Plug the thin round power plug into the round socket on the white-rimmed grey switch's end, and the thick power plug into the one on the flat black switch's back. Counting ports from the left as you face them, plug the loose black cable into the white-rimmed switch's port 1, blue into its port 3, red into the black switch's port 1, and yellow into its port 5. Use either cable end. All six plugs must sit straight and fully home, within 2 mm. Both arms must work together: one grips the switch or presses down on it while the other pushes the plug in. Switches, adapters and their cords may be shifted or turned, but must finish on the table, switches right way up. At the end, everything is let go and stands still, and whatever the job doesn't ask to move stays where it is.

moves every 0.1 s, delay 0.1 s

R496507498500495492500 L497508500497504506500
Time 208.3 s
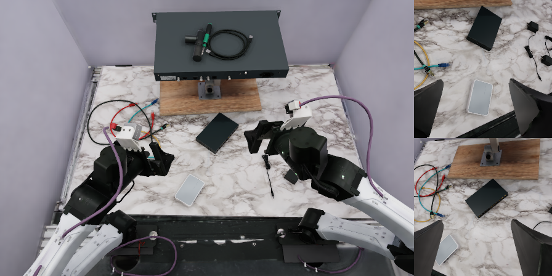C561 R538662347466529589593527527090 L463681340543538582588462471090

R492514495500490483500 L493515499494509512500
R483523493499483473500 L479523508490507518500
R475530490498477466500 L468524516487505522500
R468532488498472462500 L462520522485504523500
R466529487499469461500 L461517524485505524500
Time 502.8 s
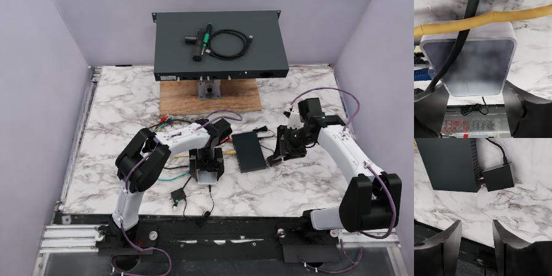C561 R564715352467592523594532508040 L499738343502600494600498505070

L499502509506501502490
L499502506504501502490
L500502504503500501490
L500502502
L500502502
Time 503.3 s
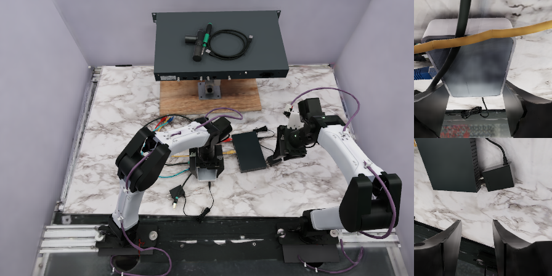C561 R564715352467592523594532508040 L499738345502600497600499504070

L500502501
L500502501
L500502501
hold
L500502501
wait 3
L497502505501503501490
L494502509501507501490
L492502512501508501490
L490502513500508501490
L490502510499508501490
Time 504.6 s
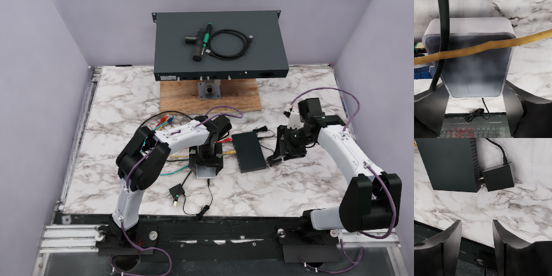C561 R564715352467592523594532508040 L497738350501600501600499498070

L490502508498508501490
L490502506497508501490
L490502505496508500490
L491502504495507500490
L491502502495505500490
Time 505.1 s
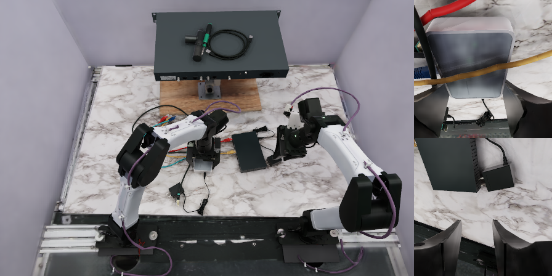C561 R564715352467592523594532508040 L495738356501600504600500491070

L494502498494504500490
L496502493494503500490
L497502490494503500490
L497502489494502500490
L497502489494502500490
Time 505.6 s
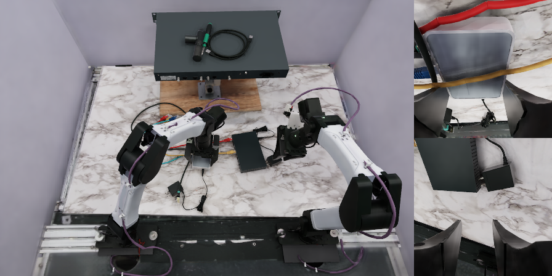C561 R564715352467592523594532508040 L494738358501600504599500489070

L497502489494502500490
L497502489494502500490
L498502489494501500490
L498502489494501500490
L498502489494500500490
L499502489494500500490
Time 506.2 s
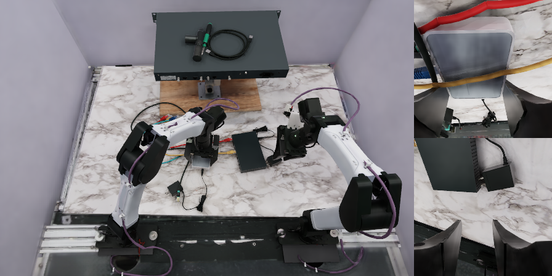C561 R564715352467592523594532508040 L494738358501600504599500487070

L499502489494500500490
L499502489494500500490
L499502492494499500490
L500503495494499500490
L500503495494499500521
L500502495495499500521
L500502494496499500518
L500498493497498500500
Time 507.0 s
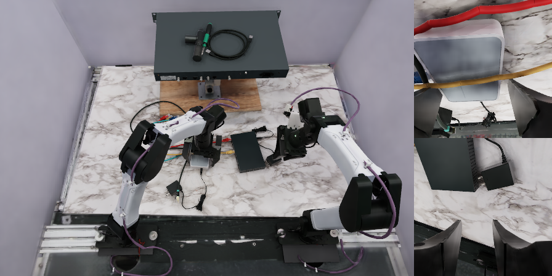C561 R564715352467592523594532508040 L494739358500600502599500487088

L500498493497498500500
L500498493497498500500
L500498493497498500500
L499490488496498500500
L498482483495497501500
L498474479495498501500
L498466477496498500500
L500456475
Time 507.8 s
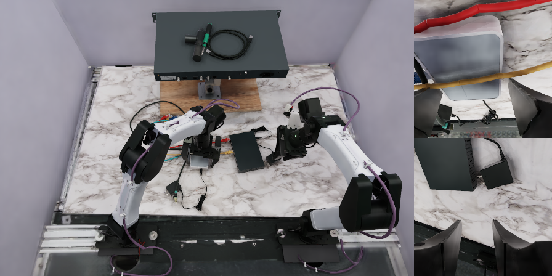C561 R564715352467592523594532508040 L492738356497600498599502488088

L502448473499500497500
L507442476502504493500
L512440480505507488500
L512446485507513483500
L510453489507518478500
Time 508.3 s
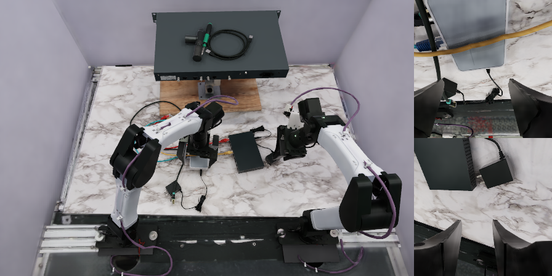C561 R564715352467592523594532508040 L490725352500600501599500486089

L504465491508522476500
L499475493509525474500
L497480499512526474500
L499479503515528472500
L503477505519529472500
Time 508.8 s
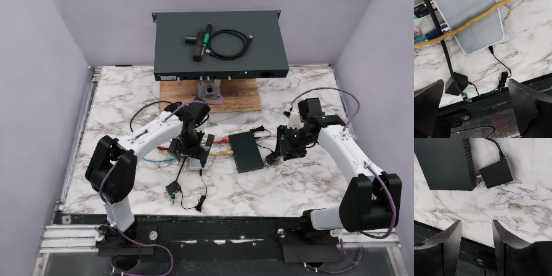C561 R564715352467592523594532508040 L484719351520598506592483463089

L504476504522530472500
L505476504525530473500
L505475504527531474500
L506474505529531476500
L506474505531531477500
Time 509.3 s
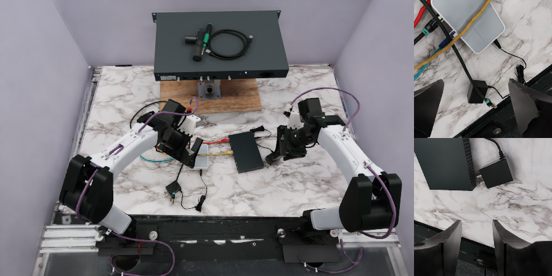C561 R564715352467592523594532508040 L478716352544588517573476436089

L505475504533530479500
L504475502534529481500
L504476500532526483500
L504477500531524484500
L506480499525519486500
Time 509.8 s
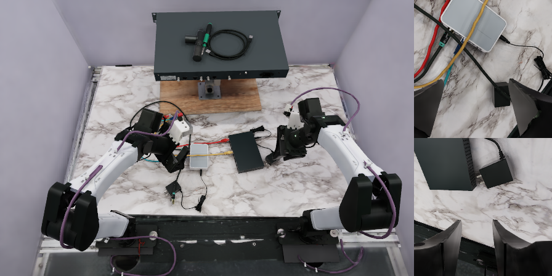C561 R564715352467592523594532508040 L472714352561573530551492414089

L507483498520516488500
L512483498514513490500
L514483498511511491500
L515484498508509491500
L515485497507508491500
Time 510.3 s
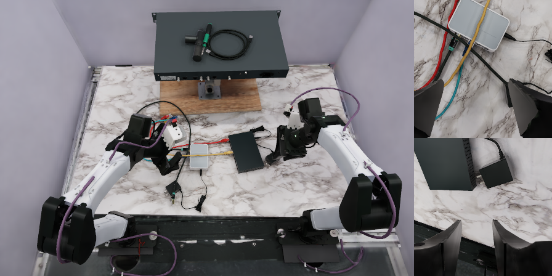C561 R564715352467592523594532508040 L471713353565569532545499411089

L515485496506507491500
L514485495505507492500
L513486496504506493500
L511490496503505494500
L508495497501503496500
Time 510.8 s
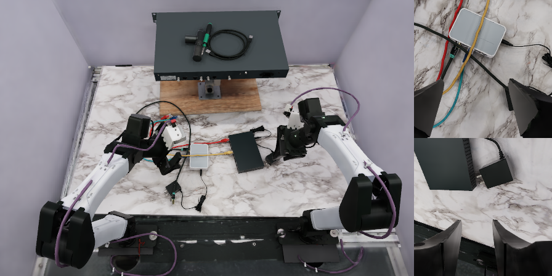C561 R564715352467592523594532508040 L473710353570563533542501409089

L504499498
L502501498
L501501499
L500502499
L500502499
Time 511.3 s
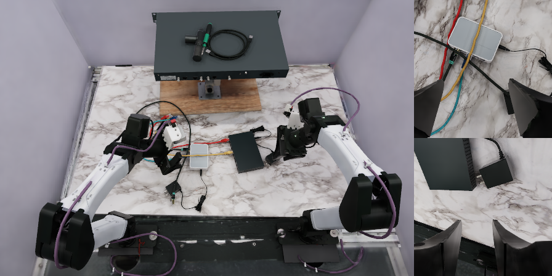C561 R564715352467592523594532508040 L474709352572561532540501408089

L499502499
L499502499
hold
hold
hold
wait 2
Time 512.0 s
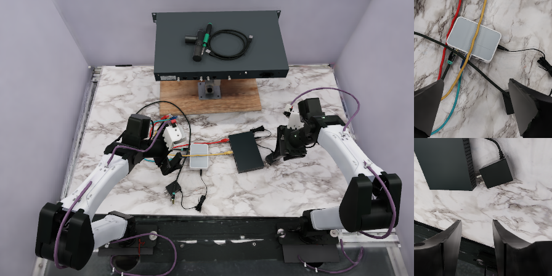C561 R564715352467592523594532508040 L474710352572561532540501408089

hold
hold
hold
hold
hold
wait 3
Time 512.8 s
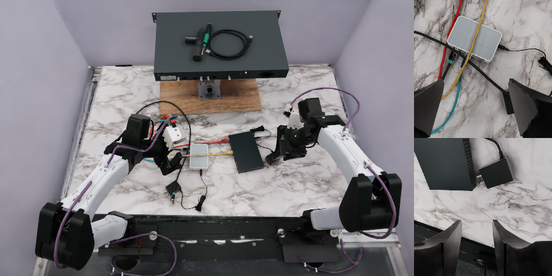C561 R564715352467592523594532508040 L474710352572561532541501409089

done
